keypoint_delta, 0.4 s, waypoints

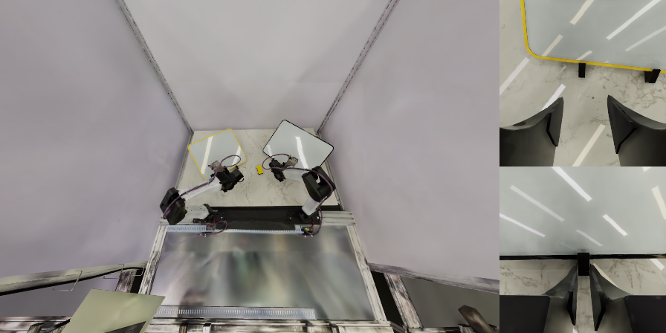R 260 918 483, 60 55 58, 73 -6 -68, 13. L -207 831 403, -49 55 68, 79 -6 61, 55. Camera 949, -2 86 50, 100 2 0

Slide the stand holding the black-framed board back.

R497494480492497505475500526 L500500500503500503496501497
